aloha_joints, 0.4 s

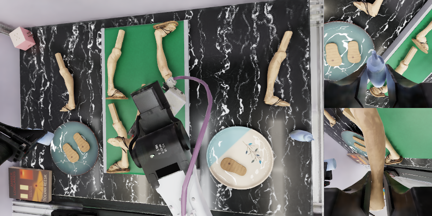R joints 23 128 128 -76 -27 61, 384 -24 195, 4 51 -86, -54 -71 -45, 20. L joints 1 90 84 -55 0 -45, 369 289 198, 48 1 -87, 63 -70 34, 30. Camera 453 -198 705, -1 20 -98, -1 -98 -20
[0.009, 1.578, 1.470, -0.958, 0.003, -0.787, 0.34, 0.408, 2.226, 2.242, -1.320, -0.467, 1.063, 0.23]

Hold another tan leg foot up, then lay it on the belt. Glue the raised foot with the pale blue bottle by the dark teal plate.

[0.066, 1.471, 1.204, -0.653, -0.161, -0.621, 0.00, 0.408, 2.226, 2.242, -1.320, -0.467, 1.063, 0.00]
